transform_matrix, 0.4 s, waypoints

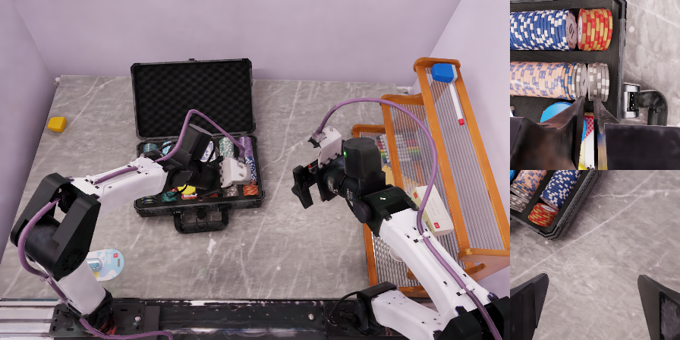R 283 -170 175, 66 48 -58, 58 -81 0, 85. L 305 34 80, 19 -67 -72, -98 -10 -17, 8. Camera -166 1 953, 52 -5 -86, -1 -100 5
right matrix: 0.467 0.584 0.664 0.283 0.339 -0.812 0.475 -0.170 0.816 0.003 -0.578 0.175; gripper: 0.085
left matrix: -0.049 -0.980 0.192 0.305 -0.735 -0.095 -0.672 0.034 0.676 -0.174 -0.716 0.080; gripper: 0.008

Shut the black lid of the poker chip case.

right matrix: 0.467 0.584 0.664 0.283 0.339 -0.812 0.475 -0.170 0.817 0.003 -0.577 0.175; gripper: 0.086
left matrix: -0.057 -0.976 0.212 0.305 -0.719 -0.107 -0.687 0.028 0.693 -0.191 -0.695 0.107; gripper: 0.010
